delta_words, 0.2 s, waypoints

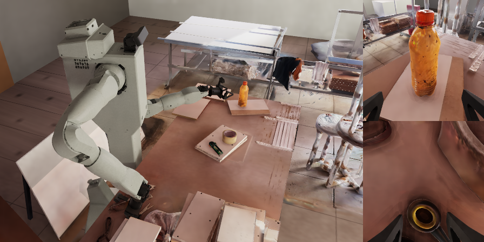R -253 1290 1054, -33 94 8, 23 0 97, 49. L 349 1146 2057, 92 21 33, 34 0 -94, 89. Camera 1307, 0 56 83, 100 0 0

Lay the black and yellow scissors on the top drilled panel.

R left 2 down 6 tipaway 0 open 1 L right 0 open 1
